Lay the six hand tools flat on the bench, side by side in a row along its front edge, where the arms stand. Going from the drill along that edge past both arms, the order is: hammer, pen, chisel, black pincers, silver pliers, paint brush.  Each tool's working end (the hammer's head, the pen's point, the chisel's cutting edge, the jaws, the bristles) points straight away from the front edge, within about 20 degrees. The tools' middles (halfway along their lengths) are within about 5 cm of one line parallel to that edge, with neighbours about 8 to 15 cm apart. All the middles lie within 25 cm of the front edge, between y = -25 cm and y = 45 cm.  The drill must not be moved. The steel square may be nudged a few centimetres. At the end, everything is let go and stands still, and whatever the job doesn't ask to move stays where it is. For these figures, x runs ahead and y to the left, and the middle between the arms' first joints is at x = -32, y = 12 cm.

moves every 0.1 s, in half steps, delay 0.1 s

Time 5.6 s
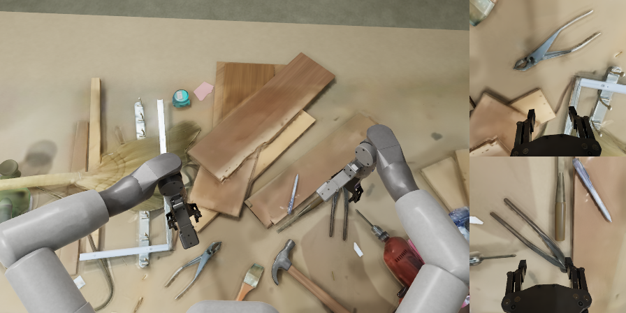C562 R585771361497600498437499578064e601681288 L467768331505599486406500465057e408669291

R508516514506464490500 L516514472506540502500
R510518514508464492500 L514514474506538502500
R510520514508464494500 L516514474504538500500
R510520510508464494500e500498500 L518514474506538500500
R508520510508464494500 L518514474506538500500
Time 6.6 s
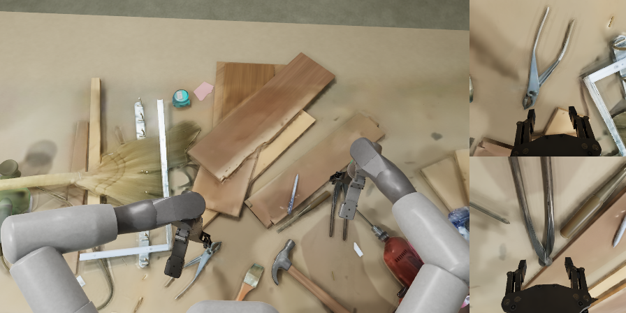C562 R589777369504599516403500525064e601681288 L473775320498600497405499531057e409670293

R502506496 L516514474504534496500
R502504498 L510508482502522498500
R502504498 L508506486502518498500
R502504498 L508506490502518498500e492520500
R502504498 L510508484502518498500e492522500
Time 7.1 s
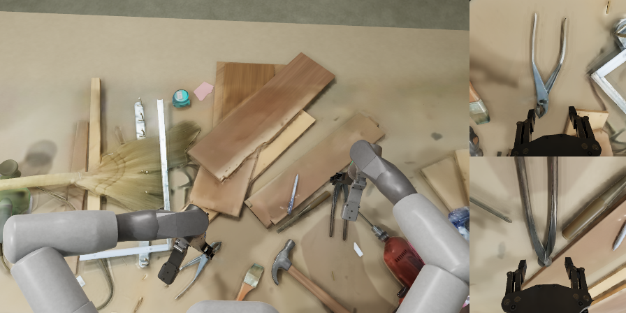C562 R589778370504598517402500520064e602681288 L476777315500600501417499556057e408673293

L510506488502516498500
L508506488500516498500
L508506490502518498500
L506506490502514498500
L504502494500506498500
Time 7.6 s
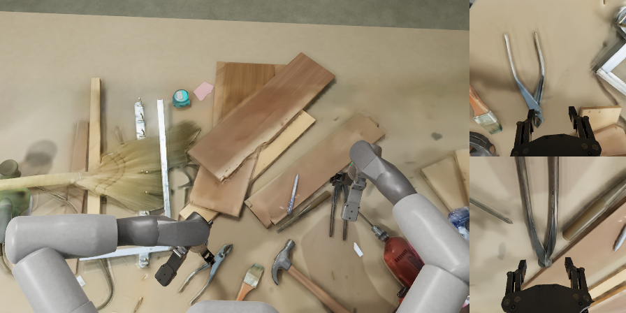C562 R589778369504598517402500520064e602681288 L478779312501600502427499568057e407676293

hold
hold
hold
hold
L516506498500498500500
